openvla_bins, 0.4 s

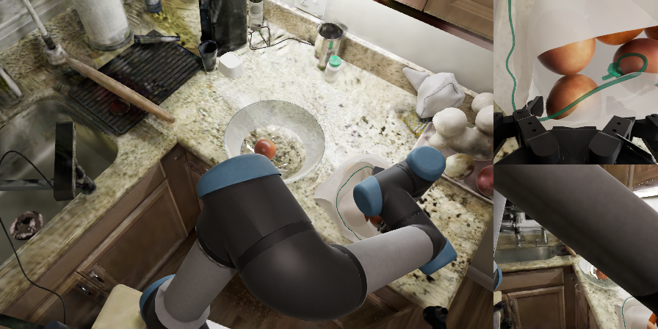R 377 141 1039, 0 51 86, 32 -81 48, 76. Camera 1010, 0 -51 -86

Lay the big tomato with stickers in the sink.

128 129 130 128 128 128 227
